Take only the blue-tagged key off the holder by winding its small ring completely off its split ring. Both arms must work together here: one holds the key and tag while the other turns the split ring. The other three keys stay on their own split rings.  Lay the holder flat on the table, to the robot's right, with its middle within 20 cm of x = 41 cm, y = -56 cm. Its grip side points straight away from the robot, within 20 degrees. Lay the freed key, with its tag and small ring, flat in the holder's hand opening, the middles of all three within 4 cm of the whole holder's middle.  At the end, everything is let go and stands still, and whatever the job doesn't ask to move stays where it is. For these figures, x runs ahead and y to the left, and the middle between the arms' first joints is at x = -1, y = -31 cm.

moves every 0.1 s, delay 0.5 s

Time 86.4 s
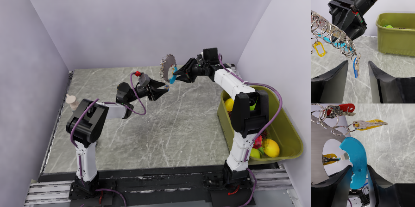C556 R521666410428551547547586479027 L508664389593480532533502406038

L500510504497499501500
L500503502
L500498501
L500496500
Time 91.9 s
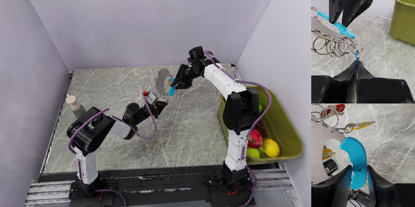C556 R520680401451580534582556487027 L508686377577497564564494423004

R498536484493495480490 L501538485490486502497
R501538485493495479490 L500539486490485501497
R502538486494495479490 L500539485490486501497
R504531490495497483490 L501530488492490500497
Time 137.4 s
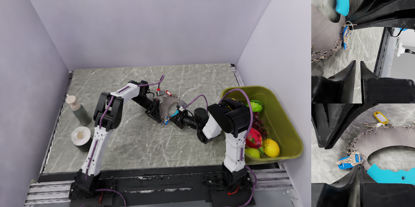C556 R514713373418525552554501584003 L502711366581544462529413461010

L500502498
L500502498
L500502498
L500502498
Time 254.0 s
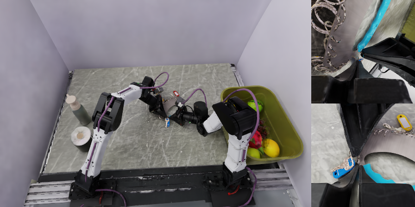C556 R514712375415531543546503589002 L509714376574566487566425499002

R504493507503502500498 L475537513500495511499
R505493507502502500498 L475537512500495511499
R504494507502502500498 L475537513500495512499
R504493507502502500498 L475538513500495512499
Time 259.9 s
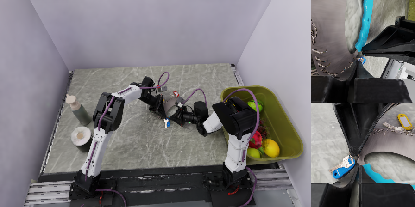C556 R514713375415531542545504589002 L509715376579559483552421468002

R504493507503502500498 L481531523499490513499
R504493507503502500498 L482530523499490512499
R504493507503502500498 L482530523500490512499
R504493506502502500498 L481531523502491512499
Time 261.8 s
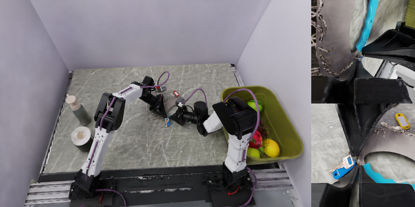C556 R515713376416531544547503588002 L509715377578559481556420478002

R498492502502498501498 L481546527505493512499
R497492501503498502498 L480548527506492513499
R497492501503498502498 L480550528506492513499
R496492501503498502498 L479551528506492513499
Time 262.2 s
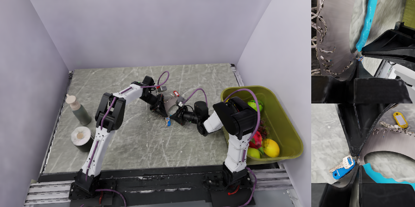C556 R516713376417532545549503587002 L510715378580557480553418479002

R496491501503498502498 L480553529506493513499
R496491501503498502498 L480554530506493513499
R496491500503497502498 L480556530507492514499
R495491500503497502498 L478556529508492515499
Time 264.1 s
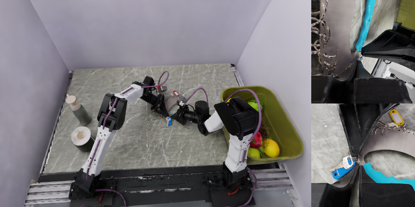C556 R516713377417532545549503587002 L511715378582552477550414485002

R499498505503502500498 L496516516509494505499
R499498506503502500498 L498512515508495504499
R500499507503503500498 L499510515508495504499
R501500507503503499498 L501508514507496503499
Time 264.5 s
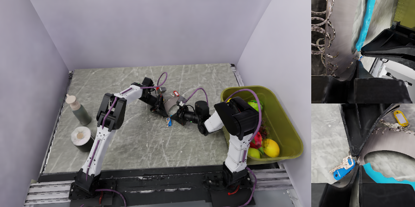C556 R516712376416532543547504588002 L510715377583550477549413488002

R501502507502503499498 L502507512507496502499
R501503506502503499498 L503506511507496502499
R501504505501503499498 L503504510506497501499
R502505505501503499498 L504502510506497501499
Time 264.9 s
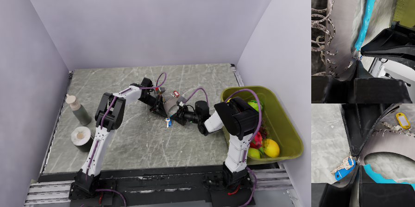C556 R515712375415531542545504589002 L510714376584550478549413490002

R502506504500503499498 L505503508505498500499
R502508503499503499498 L506505507505498501499
R503508502498503498498 L506505506505499501499
R503507501498502498498 L506504506505499501499
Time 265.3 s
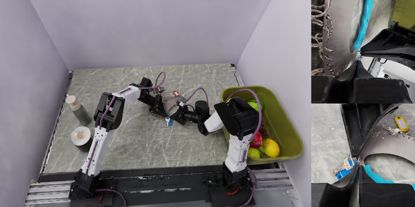C556 R515711376414529543545502589002 L509713377585549480548413490002

R503507500497502498498 L506504505504499501499
R503506500497502499498 L506504505504499501499
R503506500497502499498 L506504504504499502499
R503506499497501499498 L505504504504499502499
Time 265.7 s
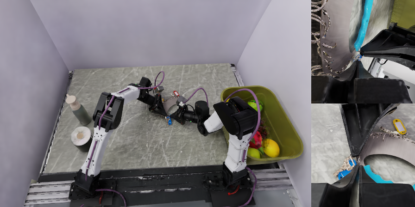C556 R514710377415528544546501589002 L509713378585549481548413490002

R502506499 L505504503503499502499
R501505498 L503503502
R500504497 L502502501
R500503497
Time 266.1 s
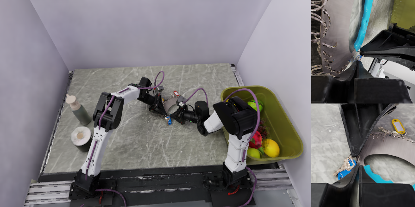C556 R515711377415528545547500588002 L510713378586548482547413489002

R500502497
R500501497
R500501497
R499501497
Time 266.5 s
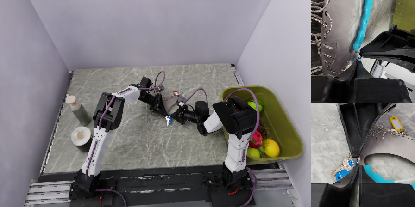C556 R515712378416529546548500587002 L511714379585550484549414488002

R499500497
R499500497
R499500497
R499500498
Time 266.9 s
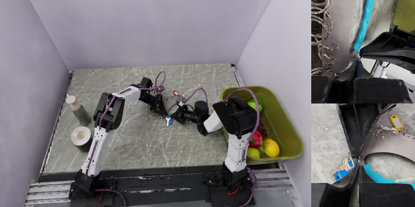C556 R515712378416530546549501587002 L511714379585551484549414488002

R500501498
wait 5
L499499501
L498500501
L497500501
L496501501
L496501501
L495501501
L495501502
L496502502
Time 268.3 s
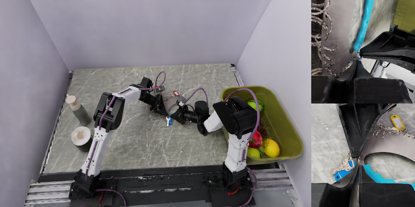C556 R515712377416530545548501588002 L511714378585551484549414488002

L496502502
L497502502
L496502502
L497502501
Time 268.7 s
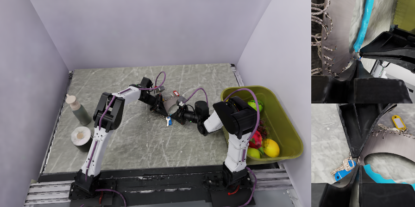C556 R515712377415529545547502588002 L511714378585551483549414488002

L498502500
L498502500
L498501500
hold
hold
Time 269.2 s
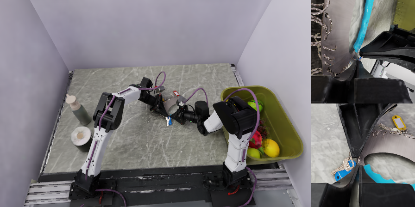C556 R515712377415529545547502588002 L511714378585551483549414487002

hold
hold
L500501500498498504499
L499501500497496507499
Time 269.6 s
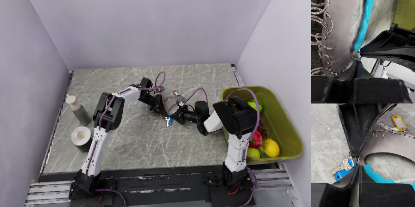C556 R515712377415529545547502588002 L510714378585550483549414487002

L499501501495494511499
L499501501494492514499
L499502501493490516499
L498502502493490518499
L498502503493489518499
L497502503493489519499
L497503503493489519499
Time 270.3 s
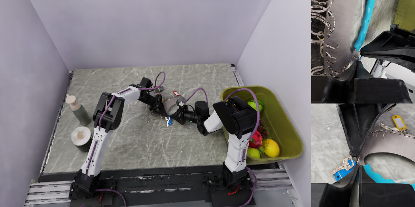C556 R515712377415529545547502588002 L510714378583553484552415490002

L497503503494489519499
L496503503495491515499
L496503503497493512499
L496502503498495509499
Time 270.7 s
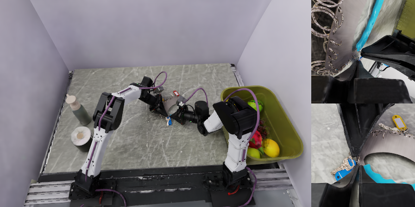C556 R515712377415530545547502588002 L510714378578561486561421499002

L497502502499496507499
L497501503499497507499
L497501503500497506499
L497501502500498505499
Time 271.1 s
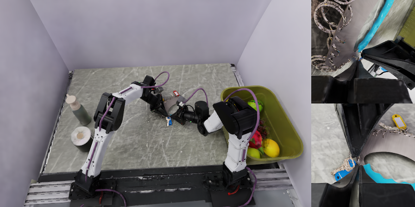C556 R515712377416530545547502588002 L510714377572568487569428507002

L498503502500498504499
L498502501
L498502501
L498502502
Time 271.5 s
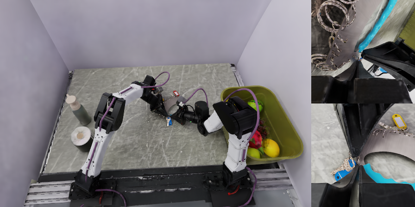C556 R515712377416529545547502588002 L510713377570570488571430509002

L498502501
L499501501
L499501501
L499501501
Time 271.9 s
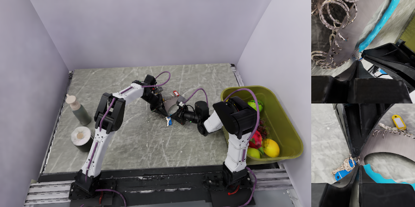C556 R515712377416529545547502588002 L510713377569572488572432511002

L499501501
L499501501
L499501501
L499501501
L499501501
L499501501
L499501501
L499501501504504499499
L499502501508508497499
L499502501512512496499
L498502501514514495499
L499502502516515495499
L499502502516516494499
L499502502516516494499
L498502502516516494499
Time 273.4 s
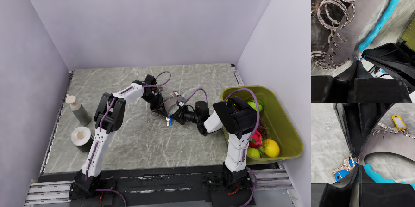C556 R515712377416530545547502588002 L510714377569572488573431505002

L498502502516516494499
L498503501516516494499
L498503501516516494499
L498503501516516494499
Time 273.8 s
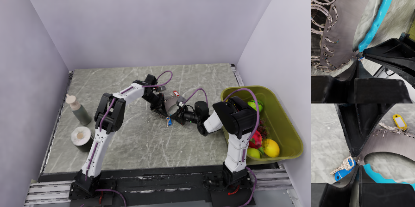C556 R515712377416530545547502588002 L510714378570571489569430484002

L497503502515516494499
L497504502515516493499
L497504501511512495499
L497504502508508496499
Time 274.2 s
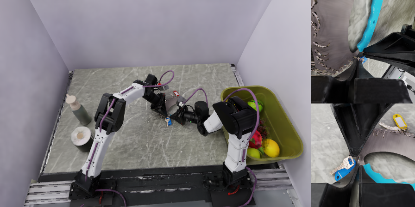C556 R515712377416530545547502588002 L510714378570570489564431467002

L497504502505505497499
L497504502503503498499
L497504501
L497504502
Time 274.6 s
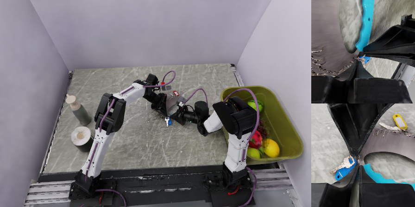C556 R515712377416530545547502588002 L510714378572569488556433450002

L497504502
L497504501
R500499501500500499498 L497504502497498497499
R500499501499500498498 L498504502493496496499
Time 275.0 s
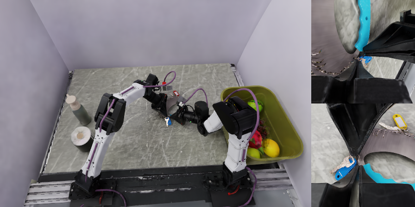C556 R515712377416530545547502588002 L510714378572568488553435446002

R500500501498500497498 L498503502489494495499
R500499501498500496498 L498503502486492493499
R500500499497500495498 L499503501483492492499
R501501497497500494498 L499504500481492491499
R501503497496501493498 L500506499480492490499
R501505497496501493498 L500506499480491490499
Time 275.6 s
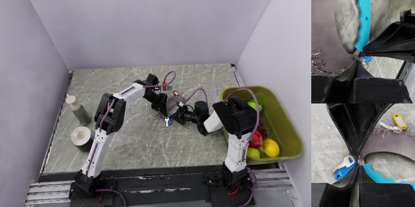C556 R515712377416530544547502588002 L510714378572568488554434447002

R501505497496501493498 L501506499480491490499
R501504497497501493498 L501505499480491489499
R501505497497501492498 L502505499480492489499
R501505497496501492498 L502504498480492488499
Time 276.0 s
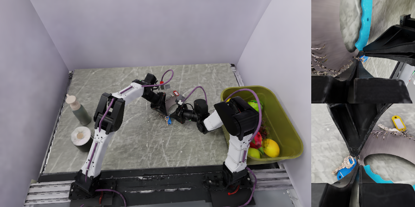C556 R515711378416533543547503588002 L510713379575565487556427460002

R502505496497501493498 L502504498484495489499
R502505496497501495498 L502504498487497490499
R502504496498501496498 L503503498491499491499
R501504496498501496498 L502503498492500491499
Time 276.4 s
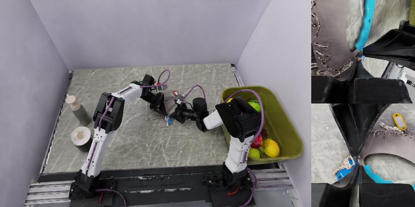C556 R515712378418537543547502588002 L509714379579560487556421475002

R501503496499500496498 L502502498493501491499
R501503496499500497498 L502502498494501491499
R500503496 L501502498494501492499
R499502497 L501500499496501494499
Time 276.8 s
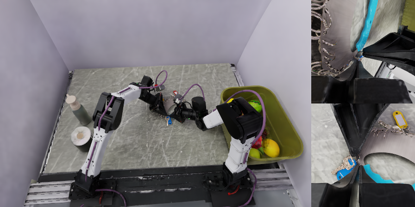C556 R515712378419540543547502588002 L509714379580558487556419482002

R499501498 L500498499498501496499
R499501498
R499501498
R499501498
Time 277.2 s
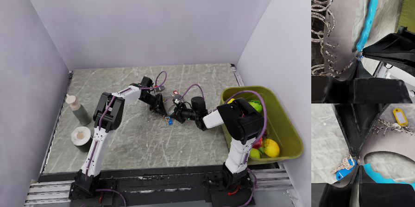C556 R515713377420542543548501588002 L510715378583554484552416486002

R499501498
R499501498
R500501498
R500501498
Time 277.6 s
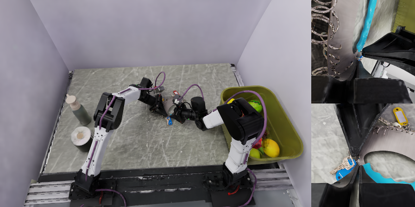C556 R515713377420542543548501588002 L510715378584551483549414487002

R500501498
R499501498
R500501498
R500501498
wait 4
L501499499
L502499499
L503499499
L504500499
R500501499499500500514 L504500499
R500501499499500500507 L504500499
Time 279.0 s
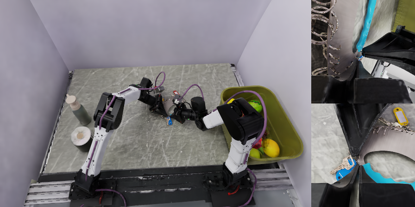C556 R515713377420542543548501588002 L510715378585551483549414487002

R500501500499500500506 L504500499
L504500499
R498500499 L505500498
R498500499 L505500498
R498500499 L505500499
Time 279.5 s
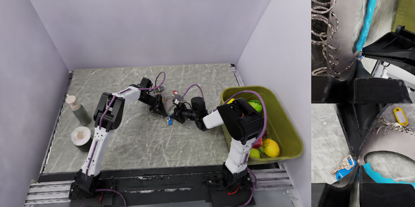C556 R516713377421542543548501588011 L510715378585551483549414487002

R498499499 L504500499
R498499500 L503500500
R497499500498499496500 L503500501
R497498501495499492500 L502500501
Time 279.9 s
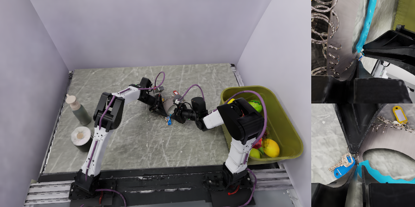C556 R516713377421543544548501587008 L510715378585551483549414488002

R497498501493499487500
R499498501491499483500
R499499499490499480500
R499500498489499478500
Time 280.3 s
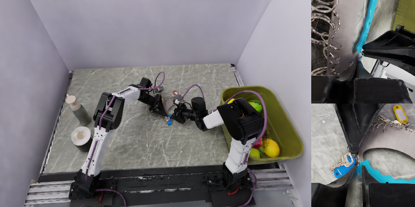C556 R516713377421543543548501587008 L510715378585551483549414488002

R499500498489498477500
R499500498488498476500
R501502497487498475500
R506511493484499473500
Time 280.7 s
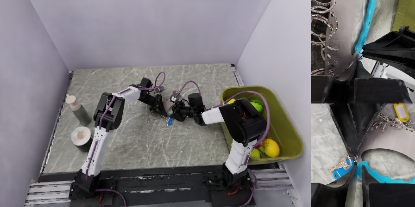C556 R515713378427556539549503587008 L510715378585550483549414488002

R510519488482499472500
R511521485481499472500
R511517486483499473500
R510514488484499474500
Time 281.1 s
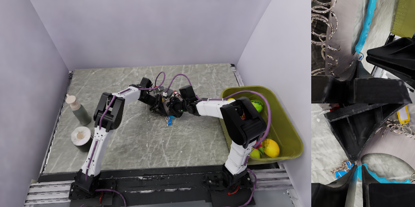C556 R512708381438571534548499588008 L510715379585551483549414488002

R509511488486498477500
R509511488486498478500
R511510487489499483500
R510509488492499488500
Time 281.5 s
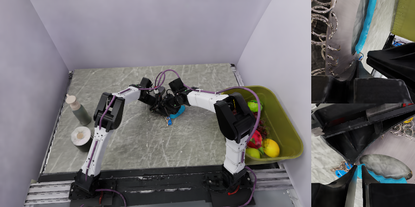C556 R512711381456587524547500588008 L510715379585551483549414488002

R509508488495499492500
R506506492496499495500
R503506495498499496500
R502505496498499497500
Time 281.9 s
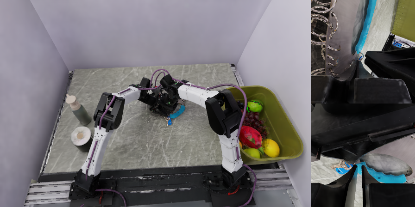C556 R512712381472595515547499589008 L510715379585551483549414488002

R501505497498499497500
R500504498
R499503500
hold
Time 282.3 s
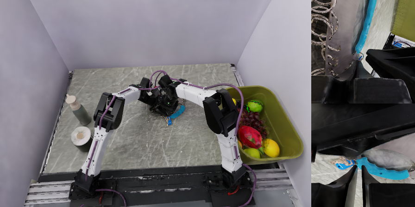C556 R514713379477596512547500588008 L510715379585551484549414487002

R499498501
R499498501
hold
hold
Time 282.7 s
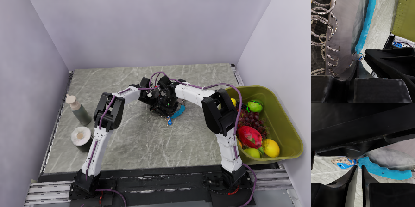C556 R514714378479597510546501589008 L510715379585551484549414487002

R498499501501499501500
R498499501
R497500502501498501500
R496500502 L499500499
R496500502501498501500 L498501499
R495500502500497501500 L498501499
R495501502 L497501499
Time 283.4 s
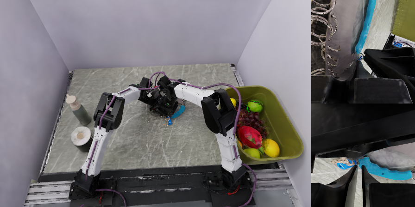C556 R514714378479597510546500589008 L510715379585551484549414487002

R495502502 L497501499
R497504500499498500500 L497501498
R497504498498497500500 L497502498
R498504498 L497502498
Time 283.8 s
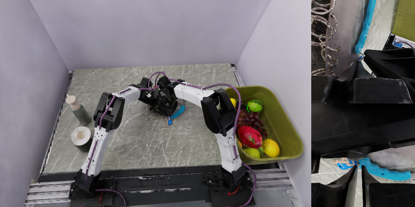C556 R514714378479597510544500590008 L510715379585551484549414487002

R499503498 L497502498
R498504498 L497502497
R498504498 L498502497
R498503498 L498502497
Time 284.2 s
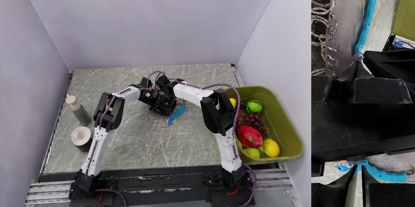C556 R512713380478597511542499591008 L510715379585551484549414486002

R498503498 L498501497
R498503498 L498501498
R498503498 L498501498
R499503499
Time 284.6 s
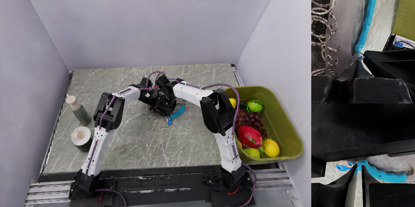C556 R512713379479597511541499591008 L510715379585551484549414486002

R499503500
R499503500
R499503500
R500503501
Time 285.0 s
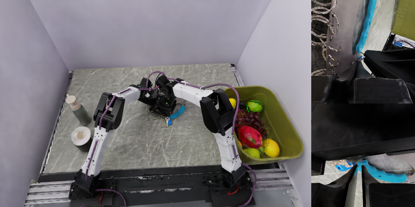C556 R512713379479597510541500591008 L510715378585550483548414487002

R500503501
R500501500
R500499500
R501498500
